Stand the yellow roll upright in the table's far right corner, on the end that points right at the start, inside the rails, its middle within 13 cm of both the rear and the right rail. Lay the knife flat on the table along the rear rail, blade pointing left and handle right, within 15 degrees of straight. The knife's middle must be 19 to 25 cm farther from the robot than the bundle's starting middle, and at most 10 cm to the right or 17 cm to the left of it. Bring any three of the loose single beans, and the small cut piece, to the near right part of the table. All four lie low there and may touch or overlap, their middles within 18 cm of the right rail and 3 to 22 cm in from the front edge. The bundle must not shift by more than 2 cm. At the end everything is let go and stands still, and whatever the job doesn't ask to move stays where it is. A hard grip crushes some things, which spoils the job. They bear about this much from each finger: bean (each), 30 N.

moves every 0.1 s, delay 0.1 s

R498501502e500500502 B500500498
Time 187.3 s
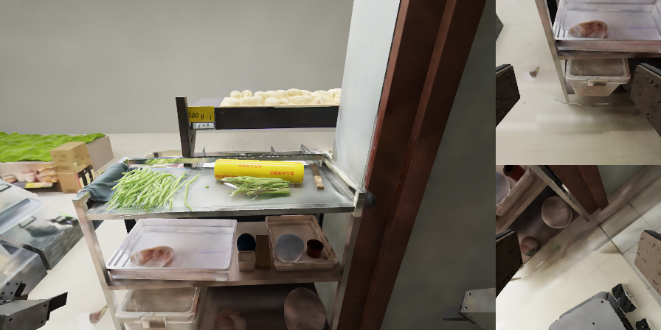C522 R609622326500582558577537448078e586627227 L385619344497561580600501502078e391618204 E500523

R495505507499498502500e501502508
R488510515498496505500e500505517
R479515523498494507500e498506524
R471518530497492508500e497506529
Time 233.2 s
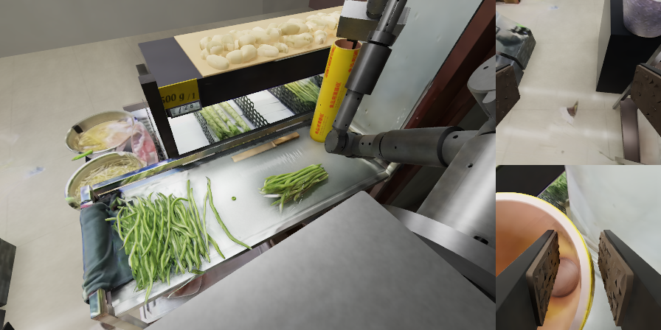C550 R590578434523579556592501461025e562599359 L351669264455561566584502555078e444605145 E468549

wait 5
R498487499e500491509
R497462495e500474526
R498456494e501470529
R500476497e501483515
R501494500
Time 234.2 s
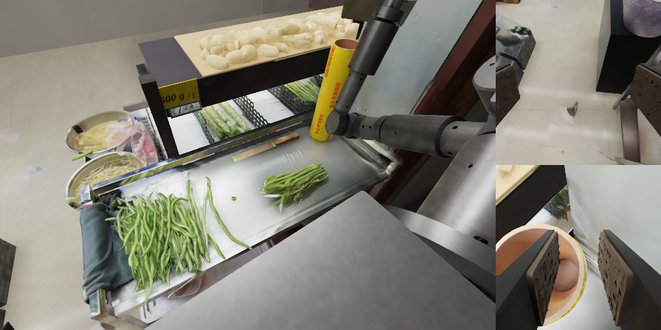C550 R590565433523579557592502460025e562592365 L351669264455561566584502555078e444605145 E468549

hold
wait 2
R490495493499497499500e501497502
R470487478496490496500e502491508
R457483466493485494500e503486512
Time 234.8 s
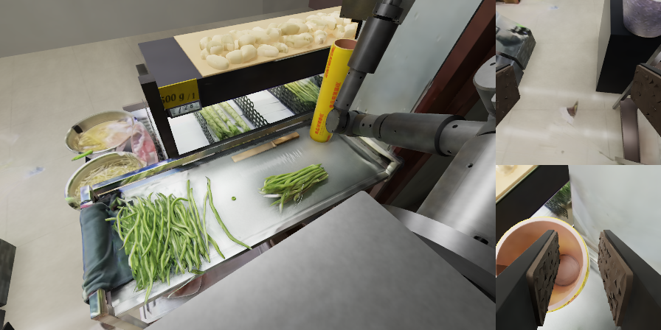C550 R583564428522580555594498467025e562590367 L351669264455561566584502555078e444605145 E468549

R466487471494487495500e502487511
R486494487498494497500e501494505
R498498498
hold
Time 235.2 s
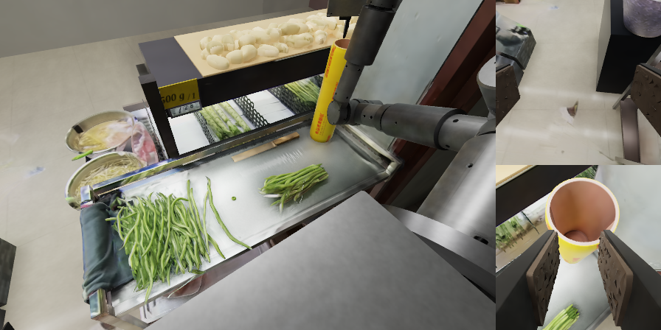C550 R574560421519582554597492478025e563588369 L351669264455561566584502555078e444605145 E468549

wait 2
R490509501498497498500e498506495
R463533502494489494500e494522481
R429568496488478490500e489540462
R401602478482469488500e487553444
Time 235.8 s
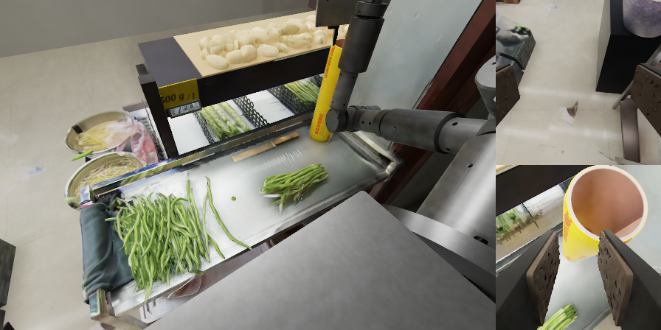C550 R560573422518584551598482495025e561595361 L351669264455561566584502555078e444605145 E468549

R383628448476463490500e488556428
R430580459484478495500e494532454
R432581438483479498500e495528449
R409607397476471500500e495533427
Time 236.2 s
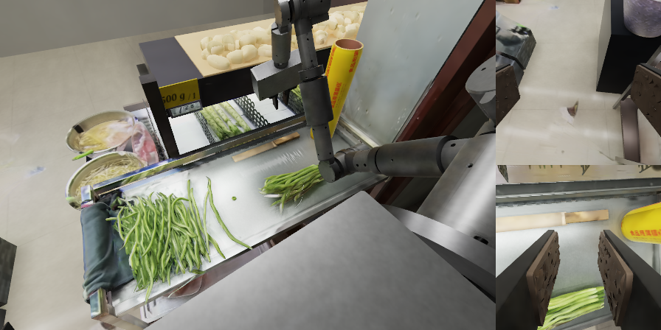C550 R523614403509594532590478538025e557612338 L351669264455561566584502555078e444605145 E468549

R439573421482480501500e497522448
R454554422485485502500e498514456
R450556405482483503500e498513450
R462541418484486502500e498508459
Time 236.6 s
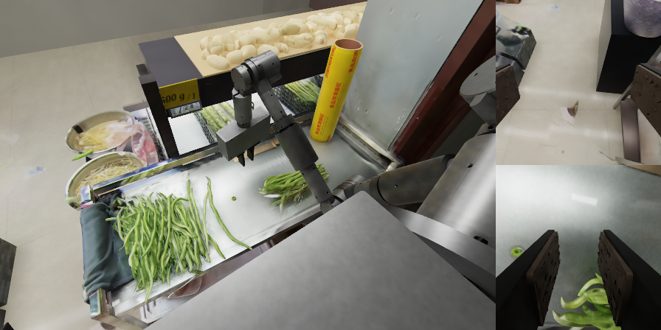C549 R495649362501600504572496569025e555623320 L349672264455561566584502555078e441608146 E468549

R486514468494496501500e499502484
R498503494
R500500500
hold
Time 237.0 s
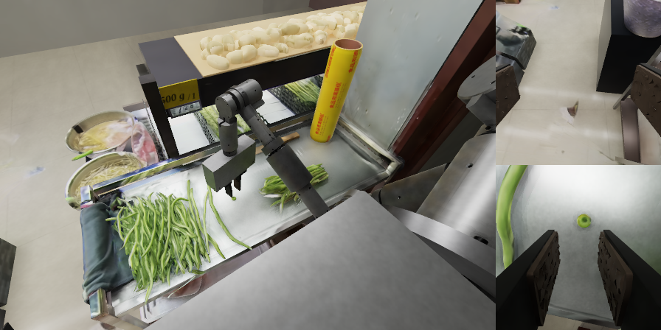C549 R491652354500600499570500572025e554625311 L349672264455561566584502555078e441608146 E468549

hold
R500506501e502501498
R499518501e506502494
R499521501e507503493
R500511500e503501496
R500502500
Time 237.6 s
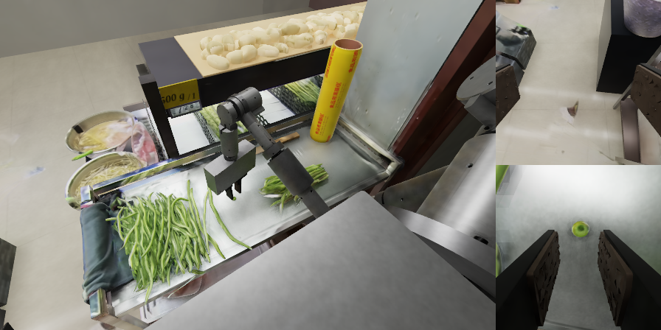C549 R492658355500600499571500571025e556625310 L349672264455561566584502555078e441608146 E468549

hold
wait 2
R499508501e502501497
R499523502e506502493
R499526501e508503493
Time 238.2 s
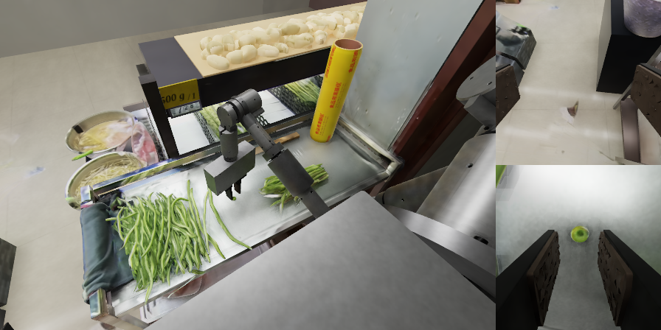C549 R491662356500600500571500571025e557626310 L349672264455561566584502555078e441608146 E468549

R500514500e505501496
R500503500
hold
hold
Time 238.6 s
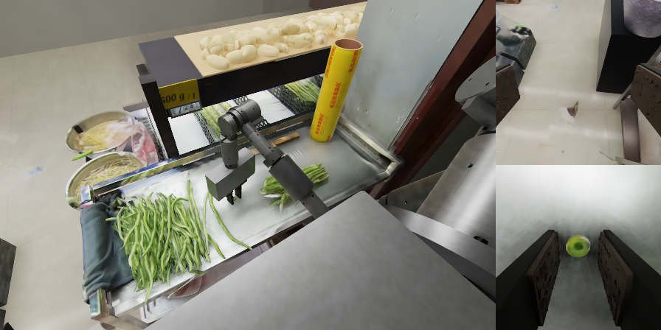C549 R491666356501600500571500571025e558626308 L349672264455561566584502555078e441608146 E468549

hold
R500500500500500500495
R500500500500500500495
R500500500500501500494
R500500500500500500494
R500500500500500500494
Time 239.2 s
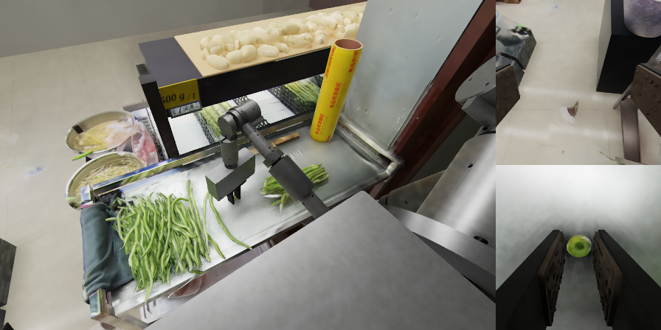C549 R491666356501600500571500571017e558626308 L349672264455561566584502555078e441608146 E468549

R500500500500500500494
hold
hold
hold
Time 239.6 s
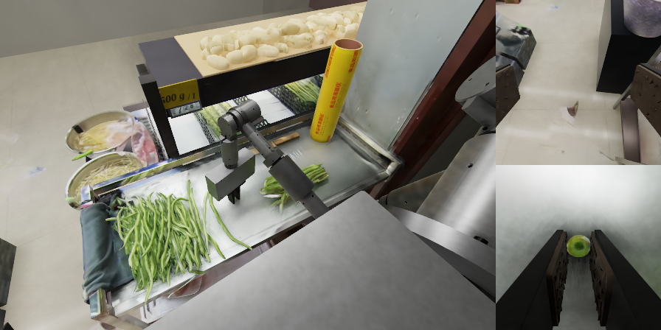C549 R491666356500600500571500571014e557626309 L349672264455561566584502555078e441608146 E468549

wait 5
R502484502e496498505
R506449505500502500500e485494517
R509424505e477489526
R508438502e480490522
R503472500e491495510
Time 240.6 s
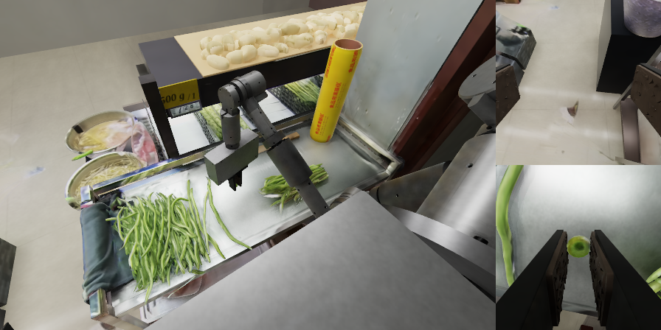C549 R493642356500600500572500570014e552624314 L349672264455561566584502555078e441608146 E468549

R501494500
hold
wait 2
R503500504500502501500e501500500
R513501515499505501500e504501502
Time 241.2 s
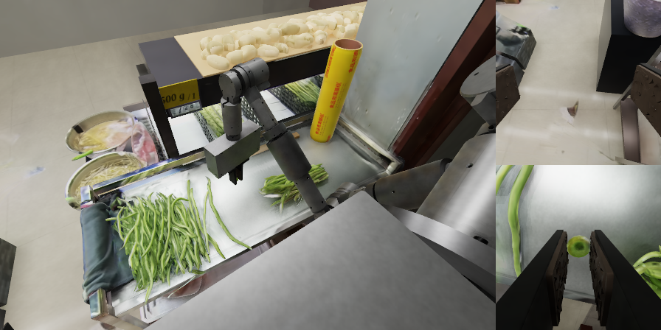C549 R494641357499600499572501569014e551623317 L349672264455561566584502555078e441608146 E468549

R527502528499508500500e508501505
R542503540499512500500e512501508
R556504547498515501500e516501510
R570504551498517501500e519501512
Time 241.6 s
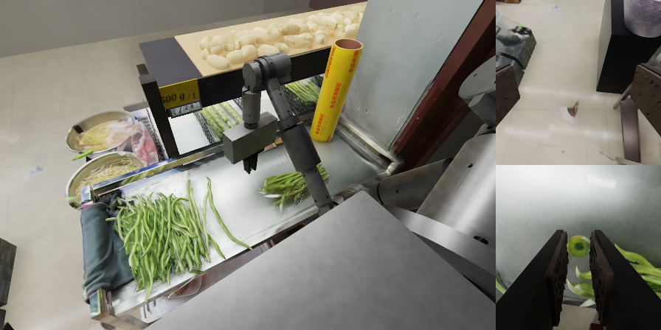C549 R510642372498600497582503557014e555623320 L349672264455561566584502555078e441608146 E468549

R583503550499520500500e522501513
R593503546500521499500e525500514
R600502539500521499500e527500514
R603499529500521499500e527499513
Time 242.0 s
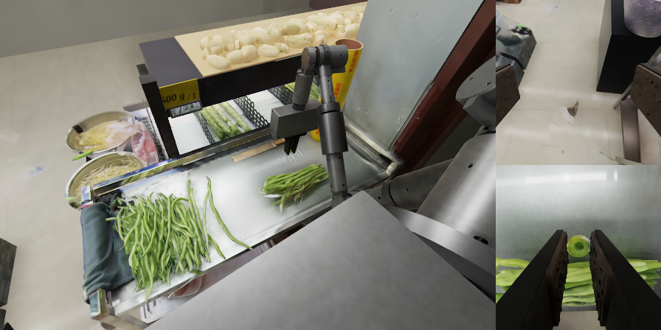C549 R548643392498600497595503531014e565623325 L349672264455561566584502555078e441608146 E468549

R602497519501520499500e527499512
R595496511501519499500e526498510
R585496503501517499500e524498509
R570495498501513499500e520498507
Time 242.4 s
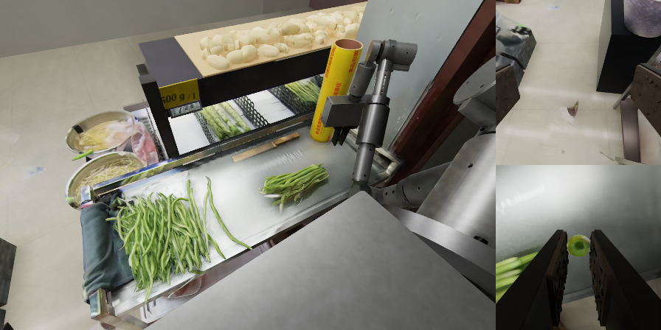C549 R588642398498600499600502504014e574623329 L349672264455561566584502555078e441608146 E468549

R551496496501510499500e515498505
R530497497500506499500e509499503
R512499499e504499501
R502499500
